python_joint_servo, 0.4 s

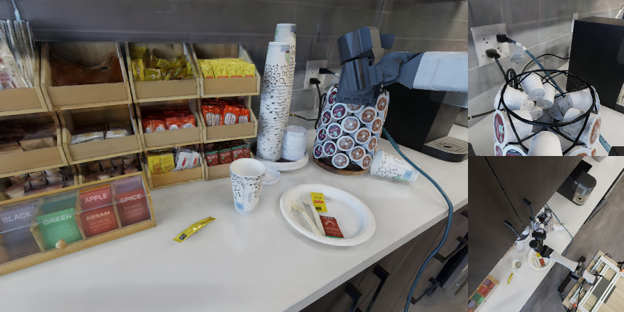R joints 11 133 131 -23 63 21, 597 -32 252, 57 -79 -20, -81 -59 3, 40. Camera 180 544 405, 79 -39 -47, -43 -90 2
arm.servo_j([0.188, 2.326, 2.282, -0.399, 1.093, 0.369])
arm.gripper.move(0.040)

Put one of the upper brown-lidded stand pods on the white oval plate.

arm.servo_j([0.320, 2.055, 1.915, -0.276, 1.125, 0.396])
arm.gripper.move(0.022)
